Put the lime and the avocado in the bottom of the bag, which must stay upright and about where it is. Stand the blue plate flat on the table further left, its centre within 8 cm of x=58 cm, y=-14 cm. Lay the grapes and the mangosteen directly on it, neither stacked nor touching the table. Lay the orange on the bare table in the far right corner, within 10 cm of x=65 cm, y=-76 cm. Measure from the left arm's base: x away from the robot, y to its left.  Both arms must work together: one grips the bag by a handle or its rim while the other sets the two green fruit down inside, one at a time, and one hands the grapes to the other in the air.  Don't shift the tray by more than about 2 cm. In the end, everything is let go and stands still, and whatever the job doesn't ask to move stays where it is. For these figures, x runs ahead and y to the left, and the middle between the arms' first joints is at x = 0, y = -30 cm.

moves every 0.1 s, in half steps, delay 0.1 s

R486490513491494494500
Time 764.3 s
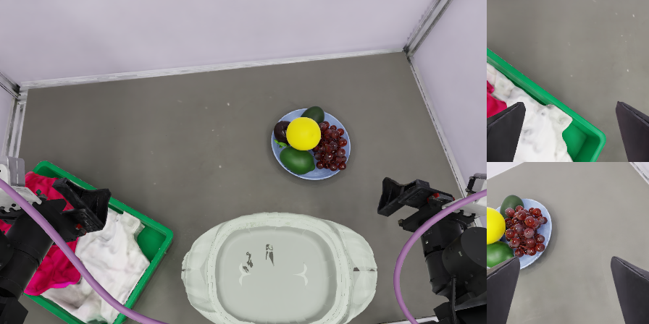C568 R577644292514528595595524479087 L429637283500549587595472515087

R475478526482490489500
R449462553467480480500
R429442571462472473500
R415446582458466466500
R408464580454464462500
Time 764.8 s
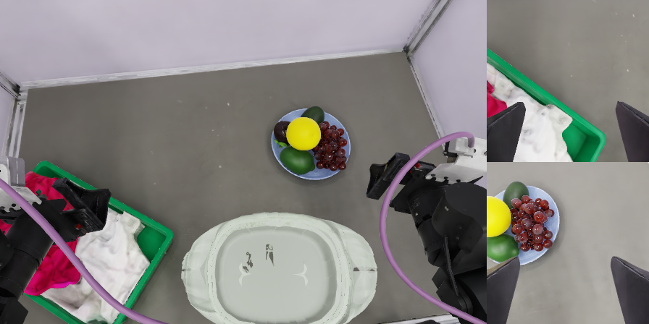C568 R570641301508543590598512485087 L429637283500549587595472515087

R404492572451464459500
R401498567453462458500
R397520557454460456500
R396538552454460454500
R405558544459462457500
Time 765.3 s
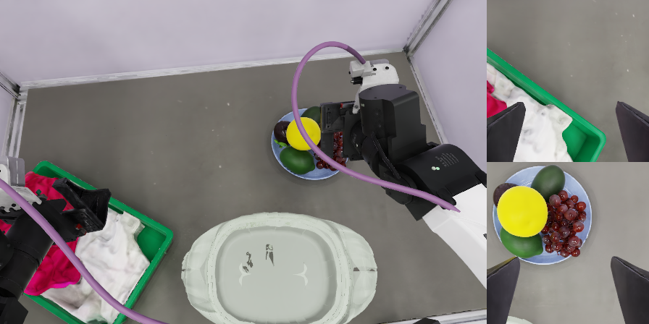C568 R548642318500568573599489510087 L429637283500549587595472515087

R415568544461466459500
R446568537473474469500
R467560537483482477500
R490530520493488485500
R493496516501494494500
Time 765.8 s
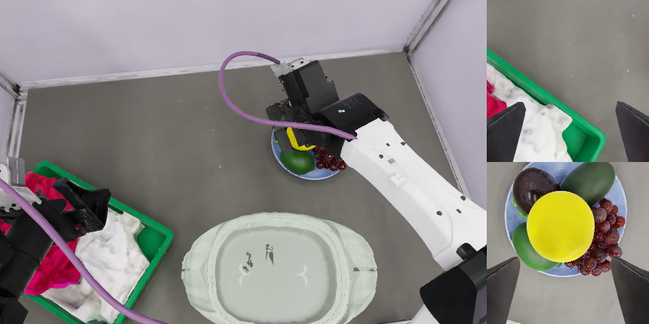C568 R534659327504583556591475532087 L429637283500549587595472515087

R495476513505496497500
R494470511506498499500
R496474509
R497478507
R497484507
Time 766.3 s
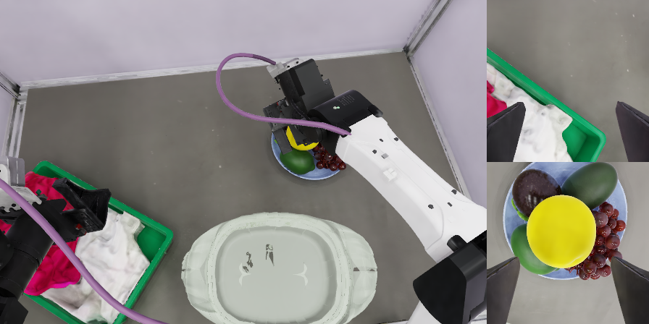C568 R533659328504583556590473533087 L429637283500549587595472515087

R500494502
hold
hold
hold
hold
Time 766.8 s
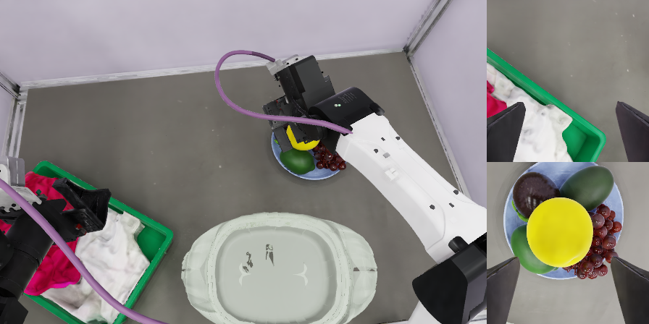C568 R533658328504583556590473534087 L429637283500549587595472515087

hold
hold
R493516506
R487536509
R488552521
R492564532
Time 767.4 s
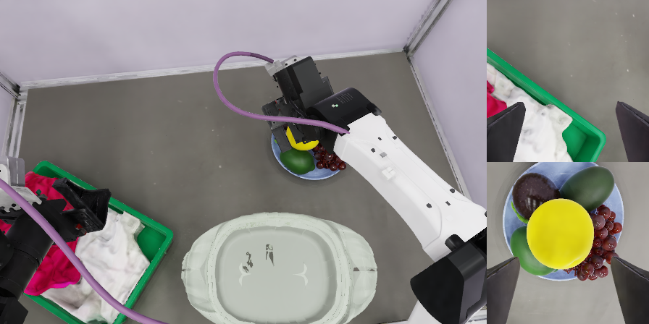C568 R533659329505582557590472534087 L429637283500549587595472515087

R498564531
R506558529
R509548525
R513542524
R514534518
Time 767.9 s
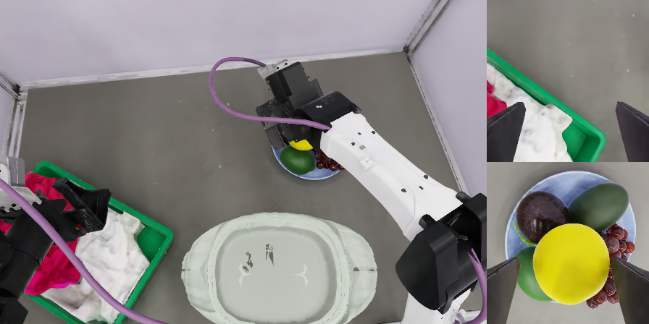C568 R531667334505582557589471534087 L429637283500549587595472515087

R510528510
R507524503
R506520499
R506520499
R506520499
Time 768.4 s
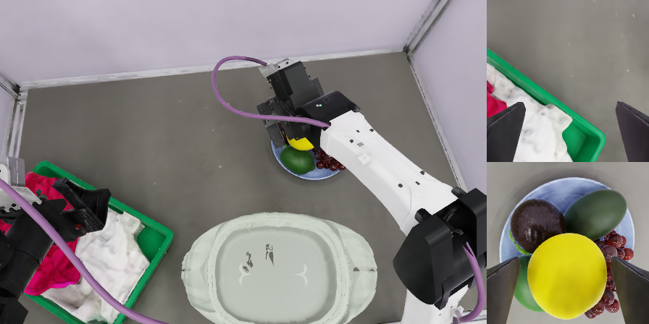C568 R531668336505581558590471533087 L429637283500549587595472515087

R505518497
R504512499
R500506498
hold
hold
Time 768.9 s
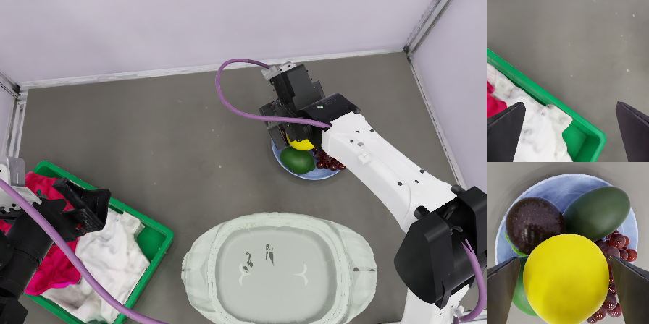C568 R532671336505582557590472533087 L429637283500549587595472515087

hold
hold
hold
R502500500500500502460
R502500500500500502460
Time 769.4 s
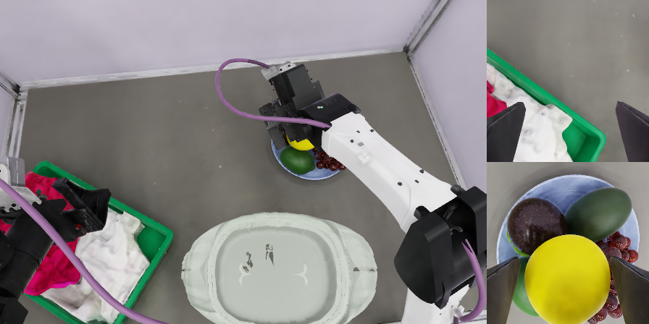C568 R532671336504582557590472534082 L429637283500549587595472515087

R502498500500500502460
R500496498500500500460
R500496498500500500460
R500496498500500500460
R500468498
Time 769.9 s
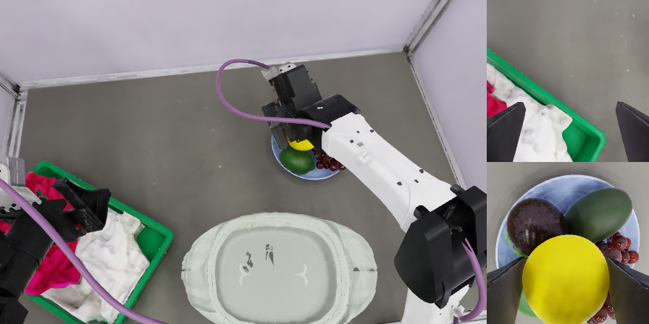C568 R532671336504582557590472534074 L429637283500549587595472515087

R500440498
R500404498
R500372502
R518386531505500503490
R537420554505500503490
R568486582502498502490
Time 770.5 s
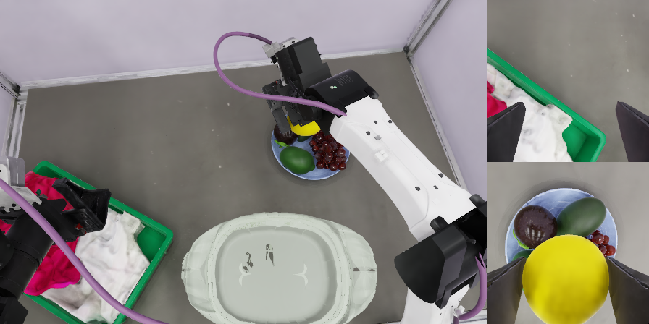C568 R531654339501580560591474533074 L429637283500549587595472515087

R591538606502498498490
R599560615504496499490
R593550626513492502490
R590526631523488503490
R592508632531488504490
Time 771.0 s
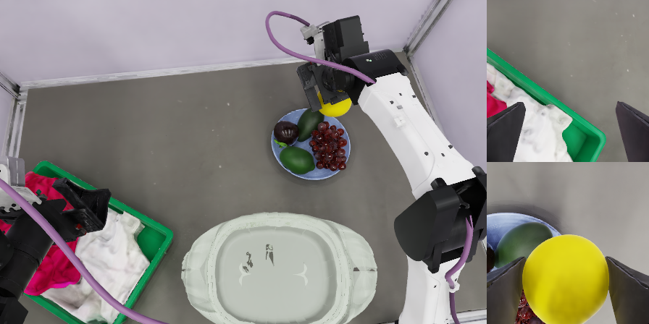C568 R552663356503582558592475531074 L429637283500549587595472515087

R599504627535488501490
R608506623535488499490
R611512614534488497490
R612512608534488497490
R591524588532488496490
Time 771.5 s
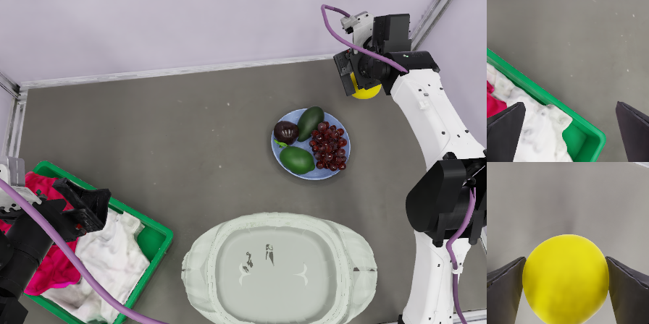C568 R576672374502575567591472530074 L429637283500549587595472515087

R568530576530488496490
R532526559525490495490
R506532540518490496490
R489534527512492498490
R486532521508494500490
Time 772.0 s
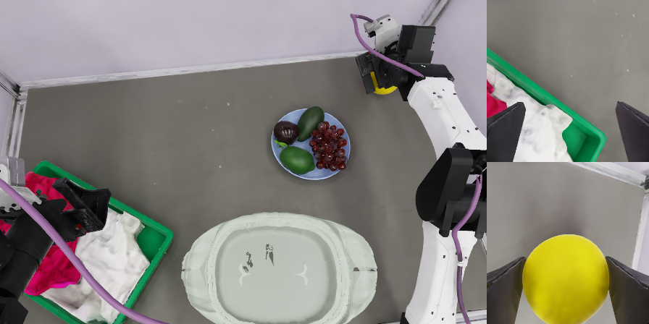C568 R590679382502567574590467528074 L429637283500549587595472515087

R488520521508494500490
R489512518508496500490
R489506515506496499490
R490504512506496499490
R490502512
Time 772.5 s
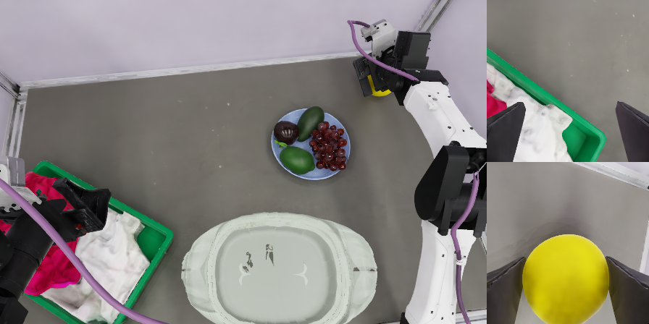C568 R589682383500566575590467529074 L429637283500549587595472515087

R490504512
R490504510
R491506506
R493506504
R494504501
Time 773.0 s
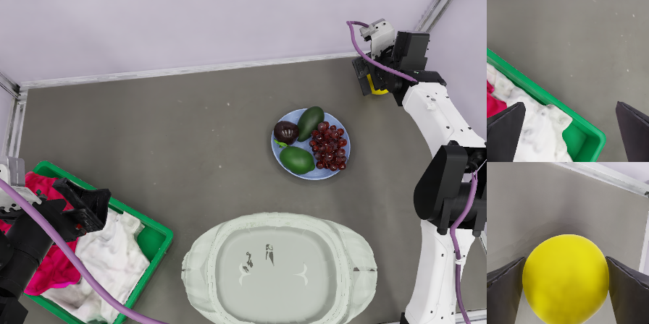C568 R589682385500564577589465529074 L429637283500549587595472515087

R496504499
R498504498
hold
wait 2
R500502498498500500514
R500502498498500500514
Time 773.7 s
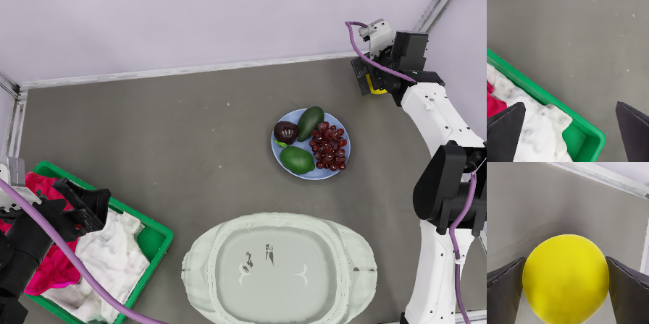C568 R588682385500564577589465529074 L429637283500549587595472515087

R500502498498500500513
hold
R504492499
R504488499
R504488501
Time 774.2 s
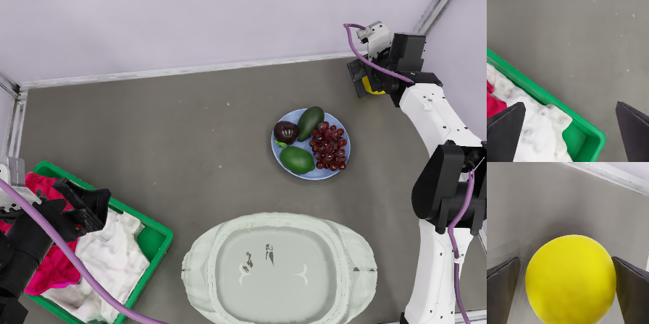C568 R588684384499565576589466530086 L429637283500549587595472515087

R504462491
R504436481
R504402469
R502366457504502501500
R478350433497502507500
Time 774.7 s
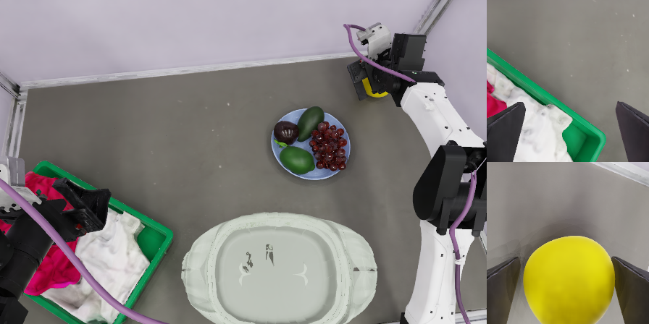C568 R588682382499568573589467532086 L429637283500549587595472515087

R456356413488502513500
R427396382474502522500
R404440360458500527500
R401466342451502528500
R407476331444504528500
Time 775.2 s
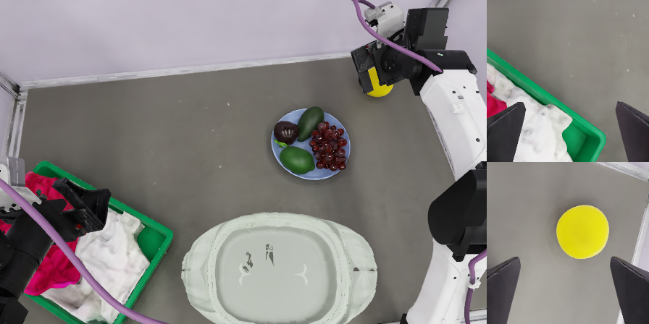C568 R577660368493573568591477534086 L429637283500549587595472515087

R421472322444508526500
R429460320446510523500
R437460319447512521500
R441464320449514519500
R450500353454512515500
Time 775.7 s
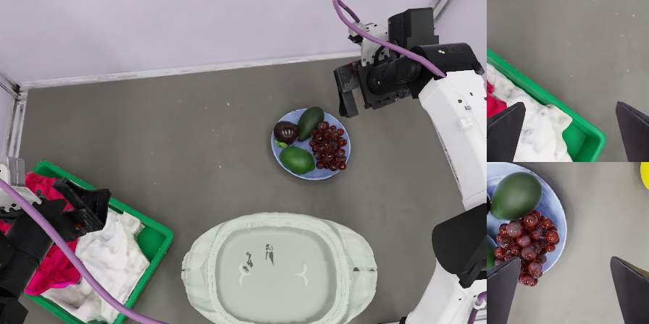C568 R562655340483588544593500537086 L429637283500549587595472515087

R457530390464512511500
R474534434475510507500
R488524462484508503500
R496500482495506503500
R499494486
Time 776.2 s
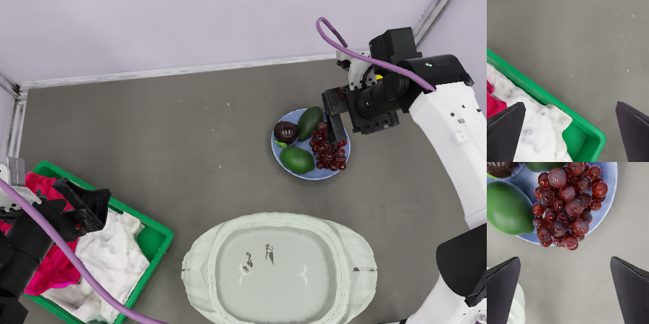C568 R555658325480594529594510532086 L429637283500549587595472515087

R501496485
R502494487
R502496487
R502494489
R502492491
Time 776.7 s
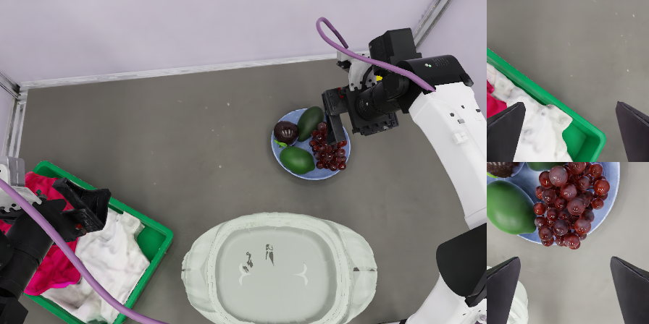C568 R555659325480594528595511530086 L429637283500549587595472515087

R503492493
R502494498
hold
hold
R502504502
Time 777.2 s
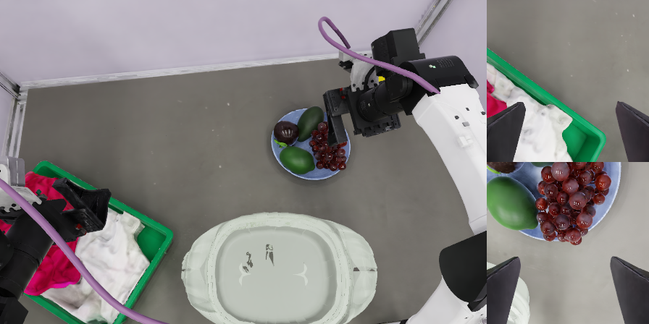C568 R555657324480594528595512530086 L429637283500549587595472515087

R500504502
R500504502
R500504502
R500504502
R500504502
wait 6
R502524498500494500500
R501544496498486500500
R495564503498488500500
R487564517504488501500
R484558530509492502500
R484558532506494501500
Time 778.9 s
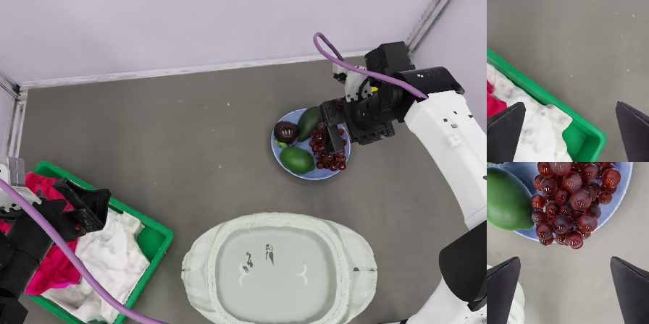C568 R555665322479595524594513533086 L429637283500549587595472515087

R481552528506496501500
R480546524506496501500
R483534518504496501500
R485522515504496501500
R488514513
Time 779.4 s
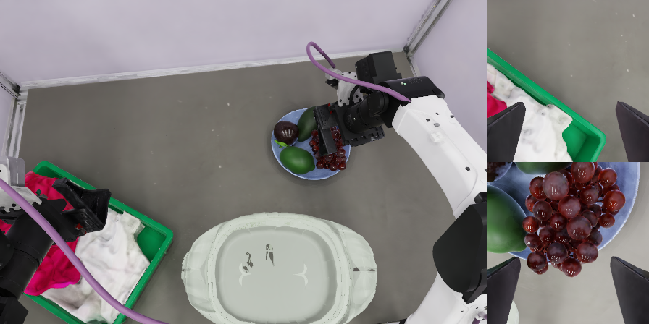C568 R554673325478594525593512534086 L429637283500549587595472515087

R489510508
R489508506
R489508506
R491508504
R494508501
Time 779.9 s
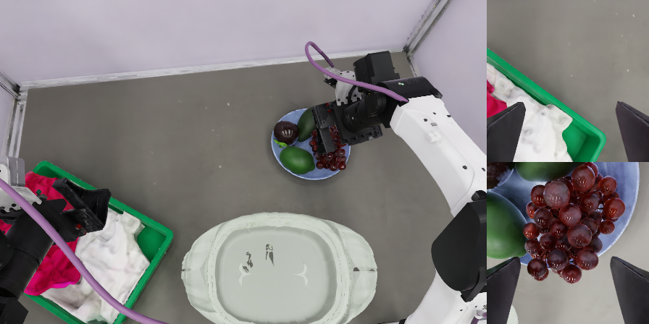C568 R553673326478594526593512534086 L429637283500549587595472515087

R498506500
hold
hold
hold
R502500498500500500460
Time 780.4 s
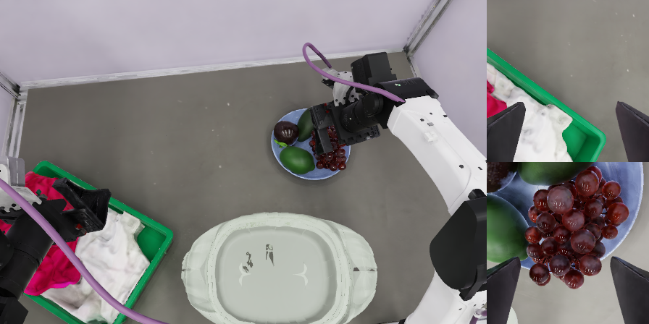C568 R552674326478594526593512535086 L429637283500549587595472515087

R502500498500500500460
R502500498500500500460
R502500500500500498460
R502500500500500498460
R502498500500500498460
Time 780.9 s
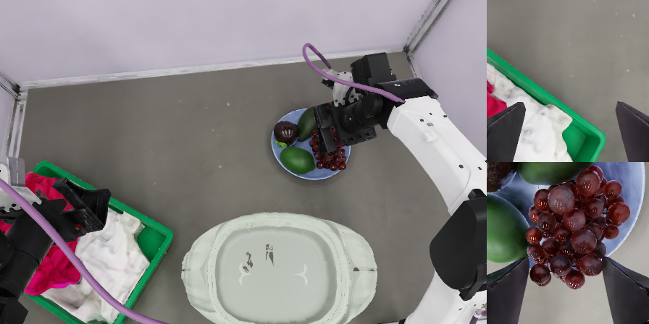C568 R552674326477594526593513535069 L429637283500549587595472515087

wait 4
R502470500
R502440500
R504402499
R505370505
R555388501504504501490
R606424491502508502490
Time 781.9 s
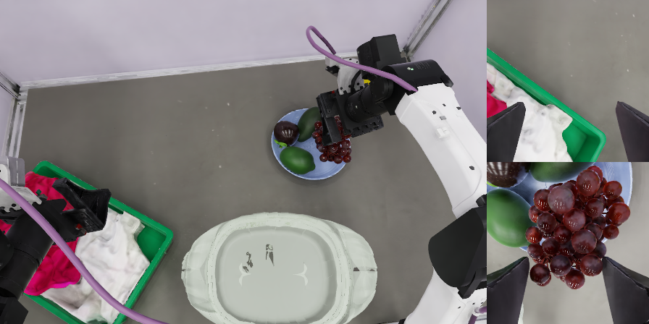C568 R552662328477593527593512536069 L429637283500549587595472515087

R654470475498512502490
R682476473503516505490
R671486459512514508490
R647490452518508509490
R587520454522504508490
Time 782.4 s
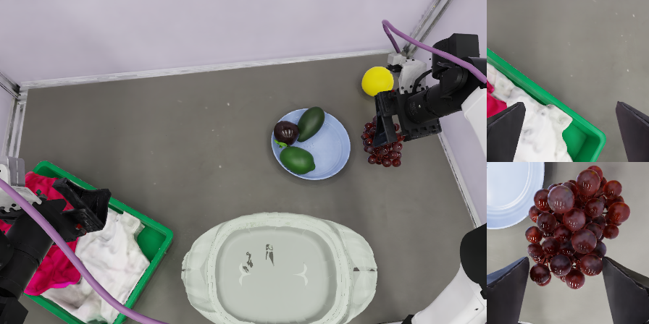C568 R583662322481595525596513523069 L429637283500549587595472515087

R539544470526500507490
R501546496526498505490
R491534518526496505490
R500510539527500503490
R500500539527500503490
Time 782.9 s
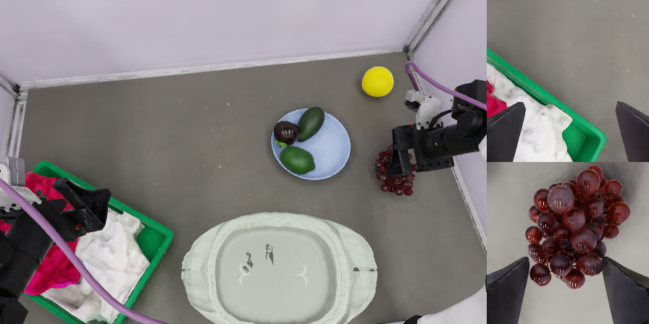C568 R591675312479594526596515522069 L429637283500549587595472515087

R500496531521500502490
R498494523517500503490
R500492518513500504490
R499492516511500502490
R499492516511500502490
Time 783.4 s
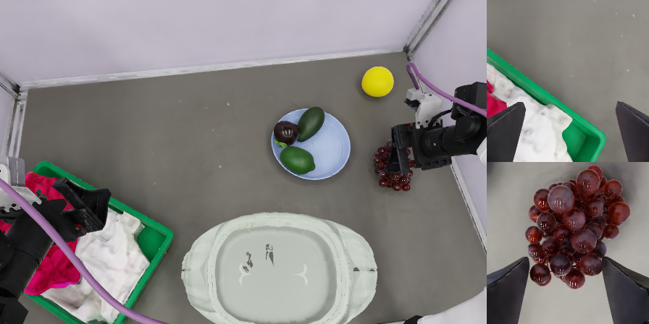C568 R591676315479593531596514523069 L429637283500549587595472515087

R501492514511500502490
R500492512509500502490
R502492508507500503490
R501492506
R498492502
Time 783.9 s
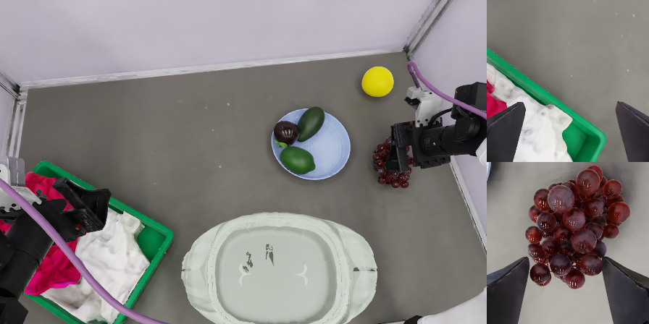C568 R590676316478591535596514524069 L429637283500549587595472515087

R500492498
R500494498
R500494498
R502494498
R502494498
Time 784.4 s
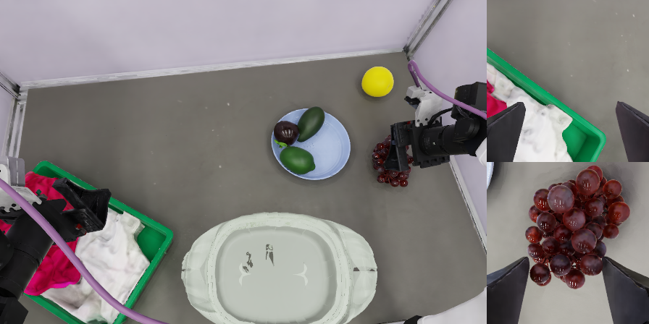C568 R590676317477591535596514524069 L429637283500549587595472515087

R502494498
R500494498
R500494498
R500494500
R500494502
R500494502
R501494504
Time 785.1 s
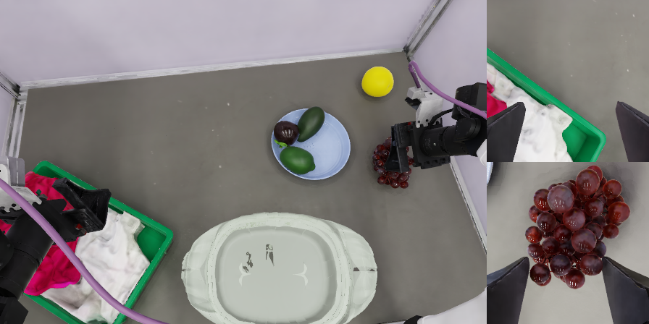C568 R590676316477591534596515524069 L429637283500549587595472515087

R501496504
R501496504
R501498504
R501498504
R501498504502500500519
R501498504502500500519
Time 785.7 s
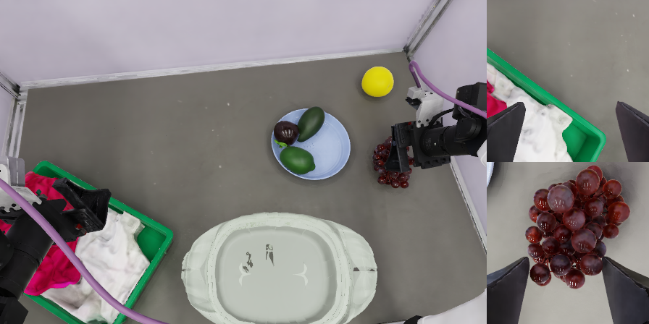C568 R590675316477591535596515524069 L429637283500549587595472515087

R501498504502500500518
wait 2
R500504500
R500504500
R506478491 L519510492491508496500
R511452482 L539518482482514491500
R513420475498504500500 L568530464468524482500
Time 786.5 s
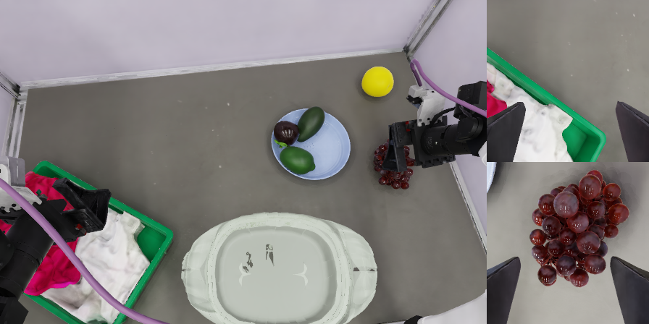C568 R590674316477591536596514524086 L429638282501550587595472515087

R512398469496506501500 L596532448458534476500
R464420505489526504500 L608528429449538469500
R418458537477544509500 L611528414442540467500
R376502564470562514500 L608524397438538466500
R352538577464572515500 L605520385434536466500
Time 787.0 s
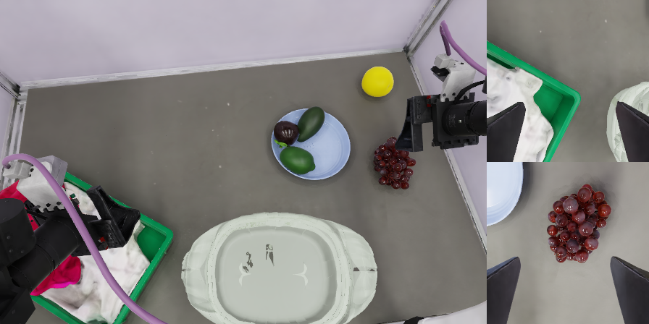C568 R587654322480588543598514516086 L444643274522568570593464506087

R355560568464582515500 L606518377432534467500
R360556567470588512500 L605514373430532467500
R368556561480586510500 L596528397439524471500
R372558563486580509500 L587540423449518478500
R406582552487566507500 L558530454466510484500
